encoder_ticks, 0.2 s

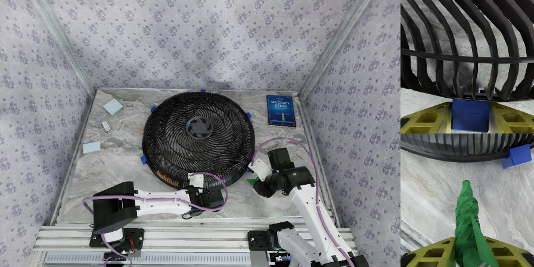R joints 11 58 50 -67 -8 -29, 182 -242 128, 21 19 -96, 67 -74 0, 18. L joints -75 103 61 -41 -28 -72, 167 10 35, 48 2 -88, 2 -100 -2, 27. Camera -92 4 968, 51 -1 -86, 2 -100 2
2174,2711,2612,1286,1953,1713,18,1192,3214,2745,1581,1734,1224,27

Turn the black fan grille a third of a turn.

2174,2711,2612,1286,1953,1713,0,1191,3256,2811,1530,1719,1067,0
